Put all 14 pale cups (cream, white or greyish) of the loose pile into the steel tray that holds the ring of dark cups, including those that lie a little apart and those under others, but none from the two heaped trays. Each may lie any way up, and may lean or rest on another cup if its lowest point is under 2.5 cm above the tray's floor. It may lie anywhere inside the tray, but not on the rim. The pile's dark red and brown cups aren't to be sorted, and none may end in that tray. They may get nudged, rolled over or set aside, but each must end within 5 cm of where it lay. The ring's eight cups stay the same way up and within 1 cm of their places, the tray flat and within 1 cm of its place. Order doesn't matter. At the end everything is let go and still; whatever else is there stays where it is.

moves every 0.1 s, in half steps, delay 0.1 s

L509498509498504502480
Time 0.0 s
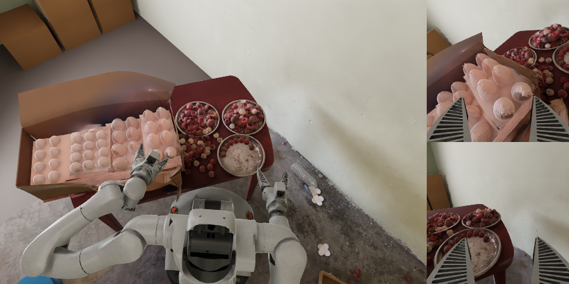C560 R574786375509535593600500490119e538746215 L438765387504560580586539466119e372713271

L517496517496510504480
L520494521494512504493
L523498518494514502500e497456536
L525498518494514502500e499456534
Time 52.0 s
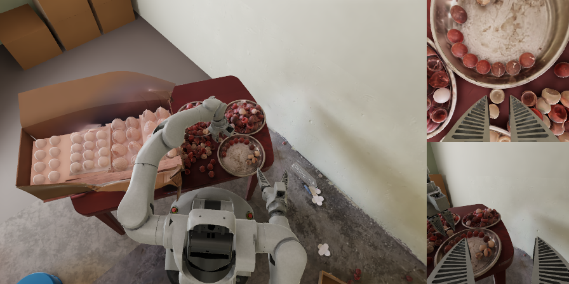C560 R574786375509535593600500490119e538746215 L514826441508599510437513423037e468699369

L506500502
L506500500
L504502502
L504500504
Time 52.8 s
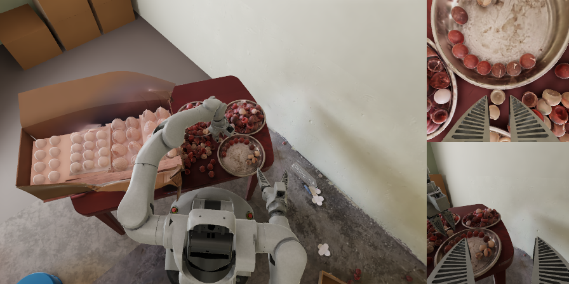C560 R574786375509535593600500490119e538746215 L515826441509599510438514423037e469699368

hold
L500512502
L500524504
L502520500
L502520498
L500522502
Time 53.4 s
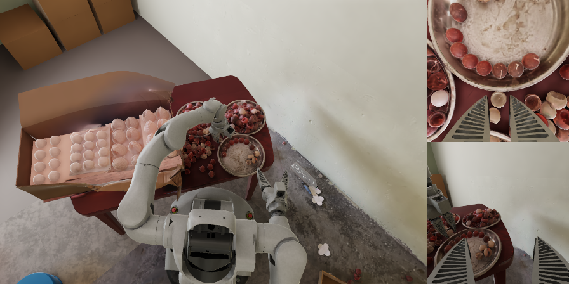C560 R574786375509535593600500490119e538746215 L516829442509599511438514423037e470702368

L500522500
L498516498
L496510496500500502495
L494504496500500502495
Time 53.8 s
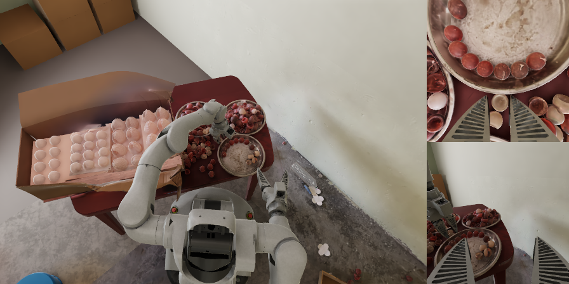C560 R574786375509535593600500490119e538746215 L516832442509599511438514423034e471705368

L494500500500500502494
L494496504500500500494
L494498502500500500494
L496498500500500500495
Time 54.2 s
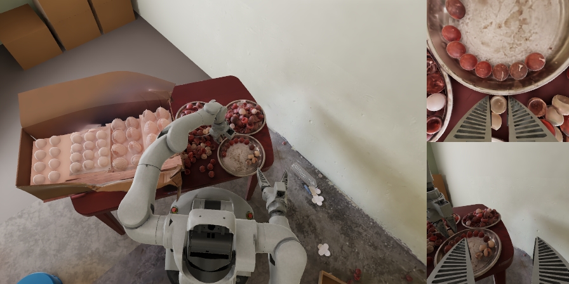C560 R574786375509535593600500490119e538746215 L516832442509599511438514423030e471705368

L498486500500500500495
L498476502500500500507
L504464500500492498500
L511456491498486498500
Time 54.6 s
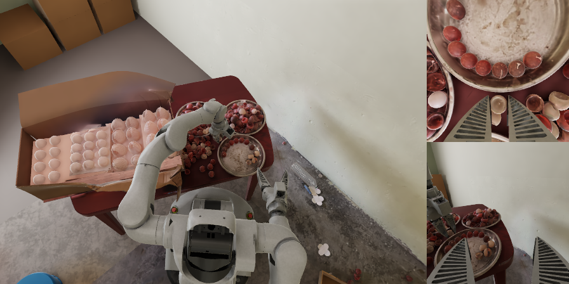C560 R574786375509535593600500490119e538746215 L515830442509599511438514423030e470702368

L529450482500474496500
L540450469498464494500
L542450467500460494500
L544452469500460494500
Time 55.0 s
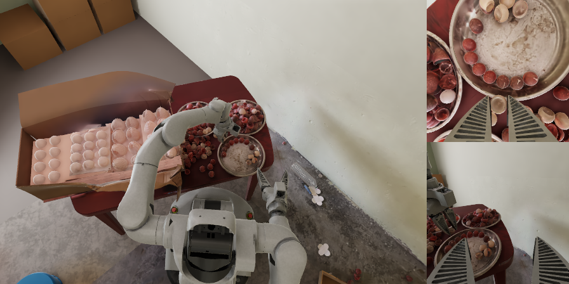C560 R574786375509535593600500490119e538746215 L523819436510599512459515410030e469693367

L525472480500478496500
L508490495500494500500
L504498500
L504500496
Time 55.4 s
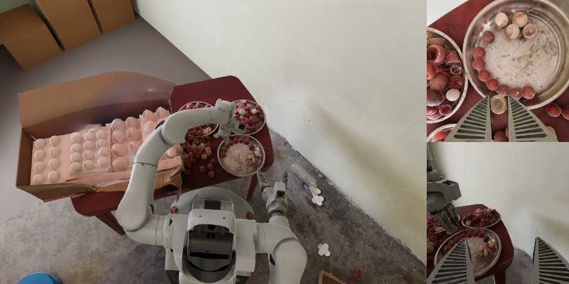C560 R574786375509535593600500490119e538746215 L526816434510599513468516407030e470689366

L499502490
L499502490
L500500494
L500500494
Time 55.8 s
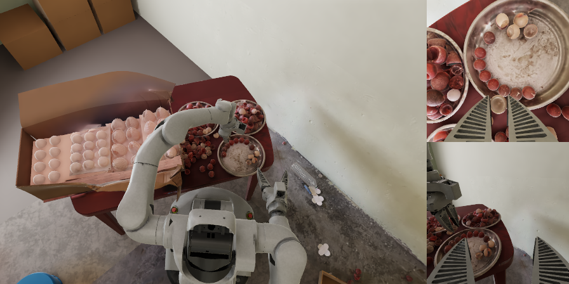C560 R574786375509535593600500490119e538746215 L526816434510599513468515407030e471689366

L502500496
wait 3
L532516477e518510495
L597550428e559534480
L643574381e589552461
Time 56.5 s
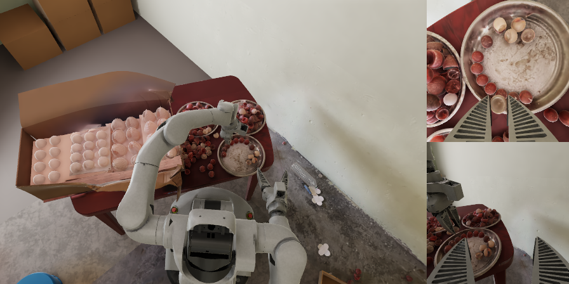C560 R574786375509535593600500490119e538746215 L534819427510599512469514406030e475691364

L622564386e577544460
L556534444e537520479
L514508495
L503500512
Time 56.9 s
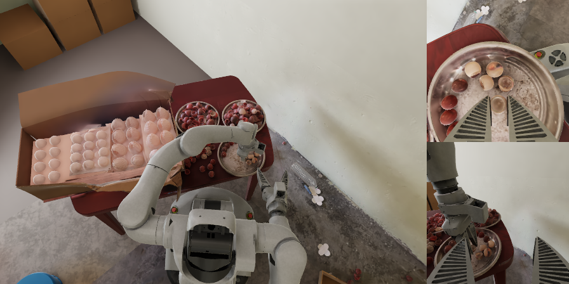C560 R574786375509535593600500490119e538746215 L549828412509599510468513406030e485697360

L503500512
L501500512
L501500510
L501500508
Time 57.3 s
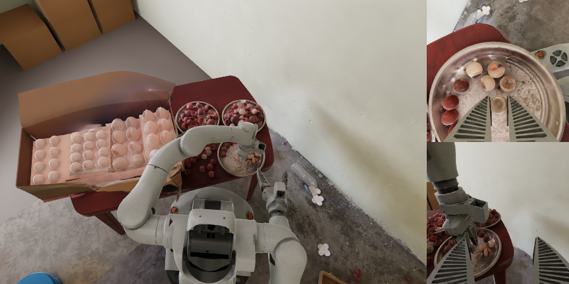C560 R574786375509535593600500490119e538746215 L549827412510599511468514406030e485697360

L498500504
hold
hold
hold
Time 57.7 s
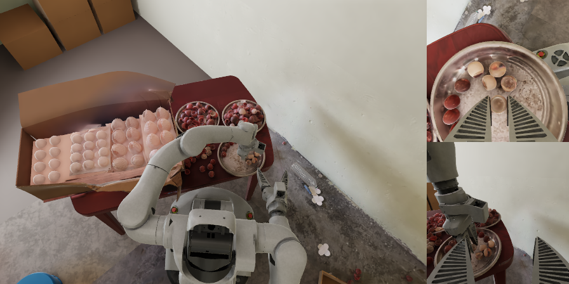C560 R574786375509535593600500490119e538746215 L549828413510599512468515406030e485697360

L500506502
L500514502
L502514500
L504508498
L502502500502502500514e489508509
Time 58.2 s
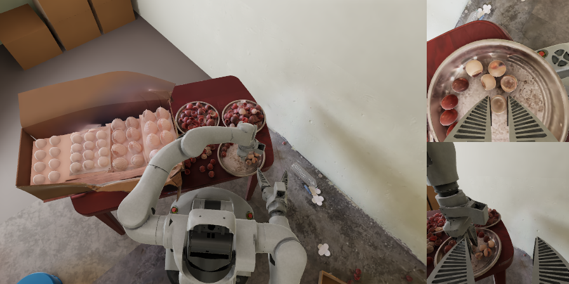C560 R574786375509535593600500490119e538746215 L549830413510599512469514406030e485699360

L502500502500502500508e487508511
L496494494
L495480488
L493466492500506504500
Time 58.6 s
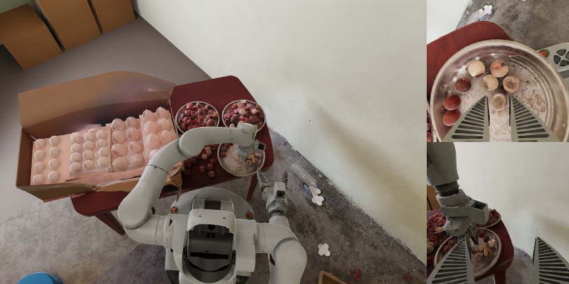C560 R574786375509535593600500490119e538746215 L549828414510599513468516407038e484699361

L490460497502512506500
L483462507505522512500
L475464518507530517500
L477466518507532517500
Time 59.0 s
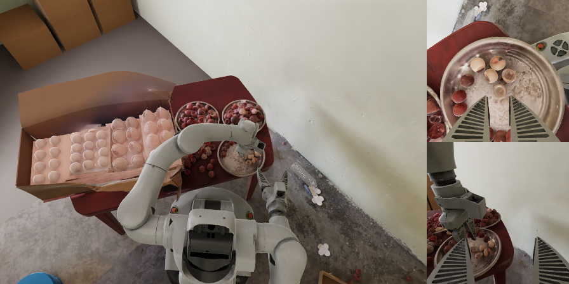C560 R574786375509535593600500490119e538746215 L546821416504599516454516412038e483693360

L477468520507532517500e496484500
L475470520507532517500e490486503
L473478514505530516500
L469474520507530517495
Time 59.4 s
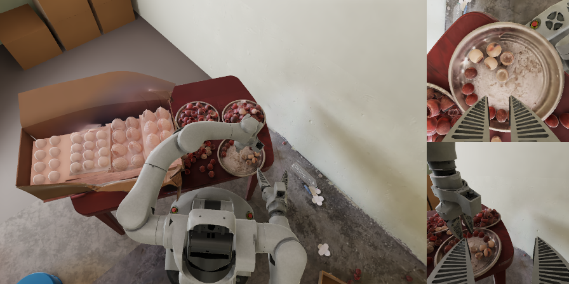C560 R574786375509535593600500490119e538746215 L542816420498598522437515424038e483690360

L470470522507530519495
L481480509505520512500
L494490498500508504500e492494503
L496496500
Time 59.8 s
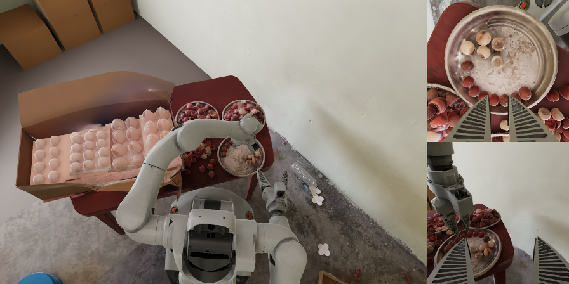C560 R574786375509535593600500490119e538746215 L538812424493596527424513436033e483686359

L496500494
L496500494
L496500494
L498500496
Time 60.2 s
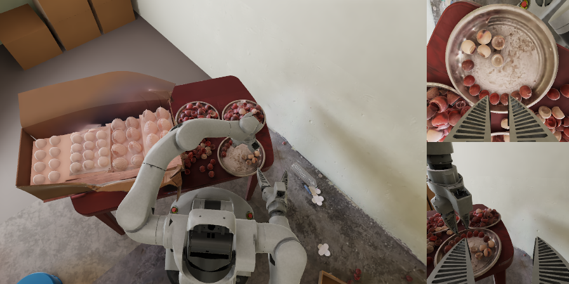C560 R574786375509535593600500490119e538746215 L537812424493596527424512436033e482686359

hold
hold
hold
L489508517e496508504
L460526559500498498500e483526517
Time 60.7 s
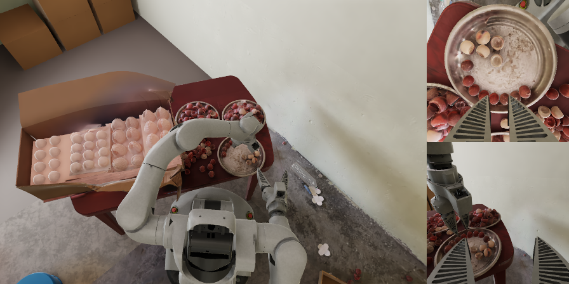C560 R574786375509535593600500490119e538746215 L537812425493596526424512437033e481688361

L416548603e464546531
L385564619e455560538
L377568602500500500500e454558532
L411550563e467540521
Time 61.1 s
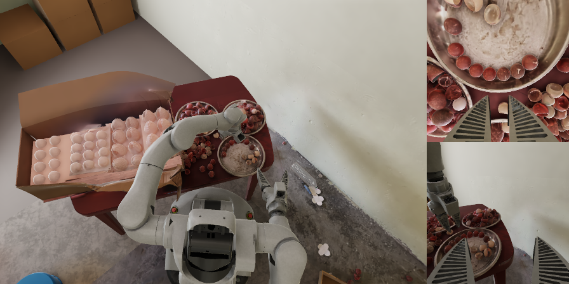C560 R574786375509535593600500490119e538746215 L519821443492596526424511436033e476695365

L464522527e485516509
L497504512
L507500510
L507498508
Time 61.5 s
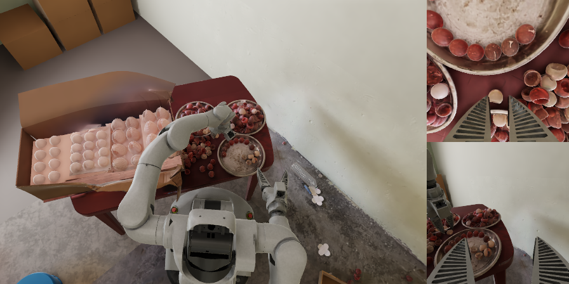C560 R574786375509535593600500490119e538746215 L510826448492596525424510436033e473700367

L507498508
L507496510
L505496508
L502498506
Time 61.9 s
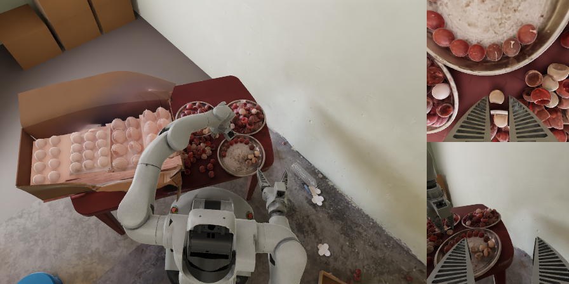C560 R574786375509535593600500490119e538746215 L510826448492596526424511436033e473700367

L500498504
hold
hold
hold
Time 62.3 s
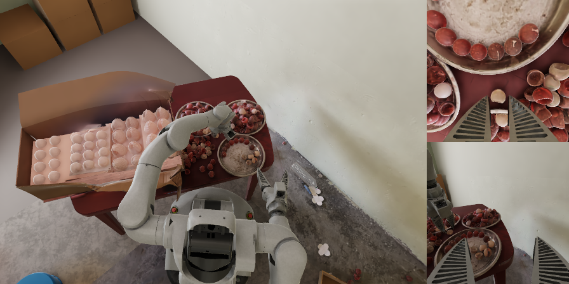C560 R574786375509535593600500490119e538746215 L511826448493596526424512436033e473700367

hold
L498510504500500500509
L497520508500500500509
L498528502500500500505
L500530498
L500524500
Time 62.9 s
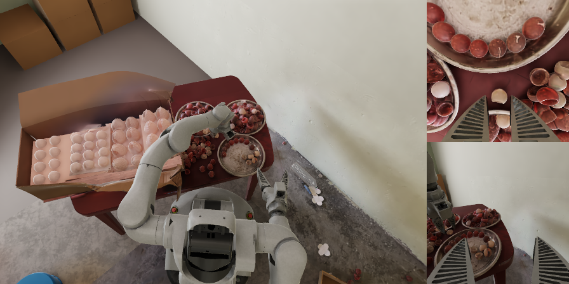C560 R574786375509535593600500490119e538746215 L510829450493596527424512436040e474703367

L500518498
L500512496498502502495
L500506496498502502495
L499506492498500500494
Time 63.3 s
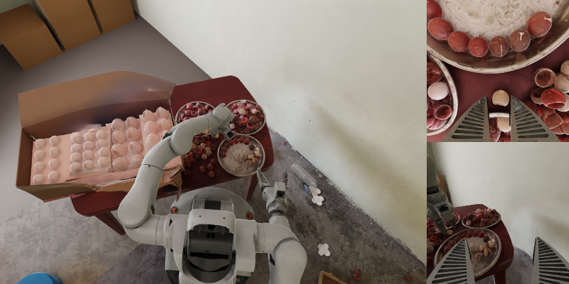C560 R574786375509535593600500490119e538746215 L511831451493596528424513436037e475706366

L495506490498500502494
L496502494498500502494
L498498496498500500494
L496490494498500500494e486490507
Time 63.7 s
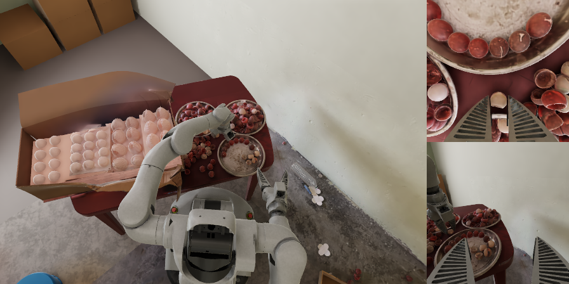C560 R574786375509535593600500490119e538746215 L511831451493596527424513436029e475706366

L498480496498500500495
L498468500500504500495
L504460498500508496507
L519456493501518490500
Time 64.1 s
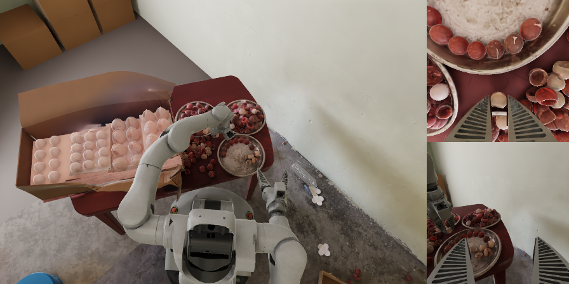C560 R574786375509535593600500490119e538746215 L510827449494596526422511438028e471700368

L537456487501528486500
L543456483501530484500
L547456482501530484500
L545458481499530484500
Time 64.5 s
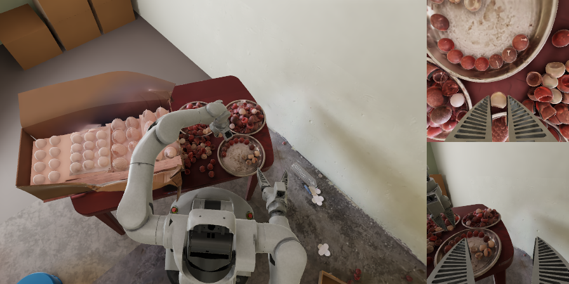C560 R574786375509535593600500490119e538746215 L516820445506597525414518453028e463692369

L546460478499532482500
L529474490501518488500
L514488499502506496500
L510494503
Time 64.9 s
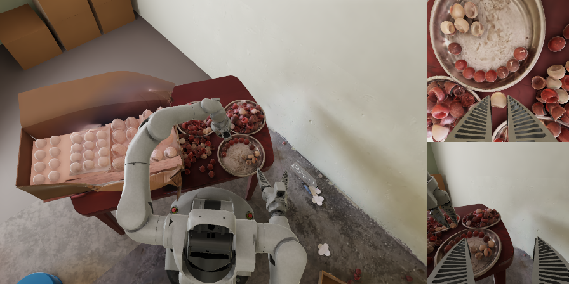C560 R574786375509535593600500490119e538746215 L522815441517596522409524467028e458687370

L508494503
L508494503
L508494503
L506496502
L504496502
hold
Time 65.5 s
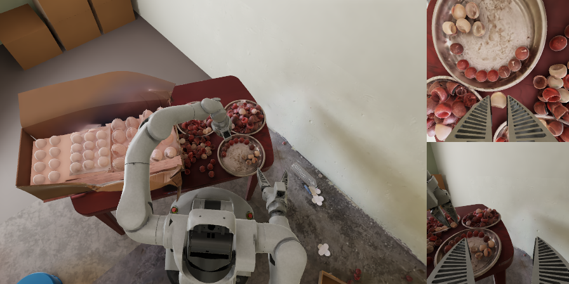C560 R574786375509535593600500490119e538746215 L523815442518596523409525467028e459687370

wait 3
L537514483e522510498
L614544437e571532487
L668570385e606548474
L641564381e592544471
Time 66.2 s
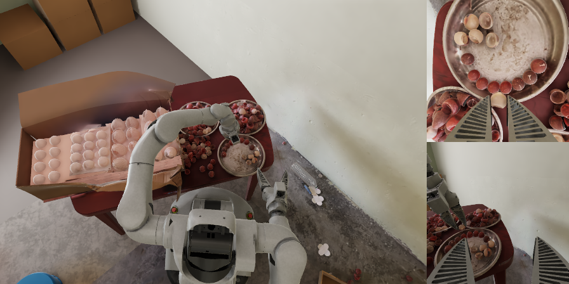C560 R574786375509535593600500490119e538746215 L538818435519595524409527468028e465690368

L561538431e545524485
L506516477
L490508495
L489506493
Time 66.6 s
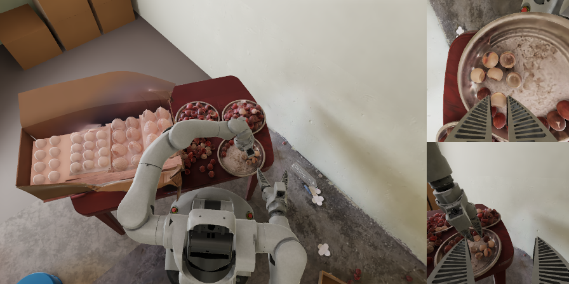C560 R574786375509535593600500490119e538746215 L552824424520595524409527469028e475694365

L489506493
L489506493
L494504494
L496504496
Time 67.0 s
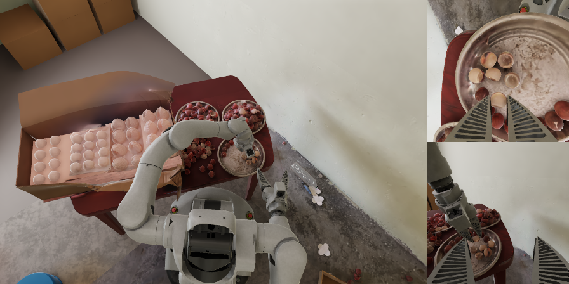C560 R574786375509535593600500490119e538746215 L551824424519595523409526468028e475695365

hold
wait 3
L500508500
L500516500
L500520500
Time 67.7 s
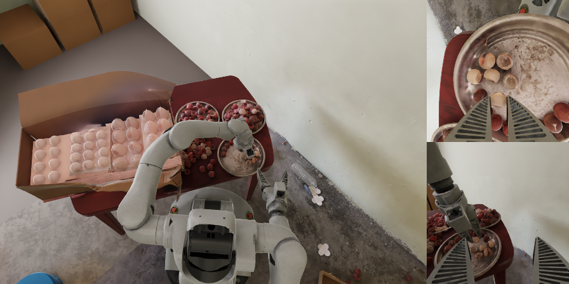C560 R574786375509535593600500490119e538746215 L551826423518596523409525467028e476695365

L500520502
L502512504
L502506506
L504502506502502498514e490510505
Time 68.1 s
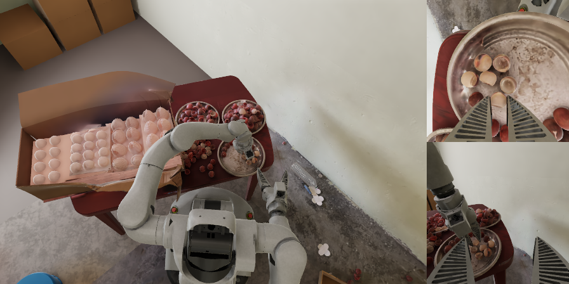C560 R574786375509535593600500490119e538746215 L550829423518596522409524466028e476697365

L504500506502502498508e488510507
L496490500
L494478500
L490464501498492502500
